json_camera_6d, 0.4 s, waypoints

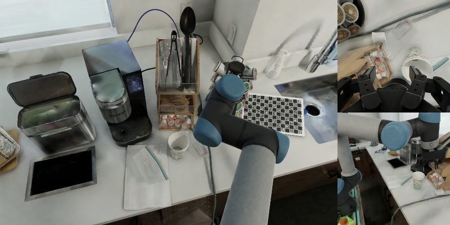R 114 39 836, -18 37 91, -30 86 -41, 60. Camera 912, -1 -59 -80
{"arm": {"position": [0.114, 0.039, 0.836], "rotation": [0.936, 0.350, 0.043, -0.303, 0.860, -0.411], "gripper": 0.060}}

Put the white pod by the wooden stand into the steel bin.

{"arm": {"position": [0.159, 0.042, 0.921], "rotation": [0.955, 0.285, 0.077, -0.229, 0.880, -0.416], "gripper": 0.060}}
